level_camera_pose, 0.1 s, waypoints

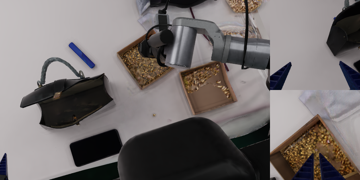R 53 1066 300, -24 94 24, 97 24 1, 14. L -401 898 -29, 8 59 81, 100 -2 -9, 103. Camera 1096, 0 99 16, 100 0 0
R513767325476594524597524501014 L400725243508559581600498491103

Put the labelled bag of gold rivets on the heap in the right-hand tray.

R513761325476594524597524501013
